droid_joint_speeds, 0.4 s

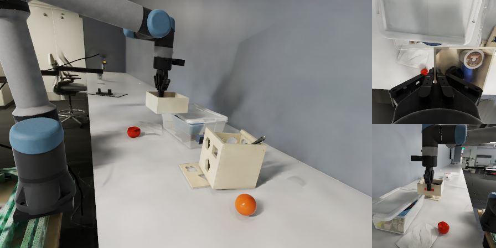R joints -174 -97 106 -97 -89 3, 411 185 205, -3 1 -100, 5 -100 -2, 5. Camera 125 -628 356, 44 85 -30, 90 -44 8

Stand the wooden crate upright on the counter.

[-0.33, -0.38, 0.73, -0.37, -0.03, -0.34, 1.00]
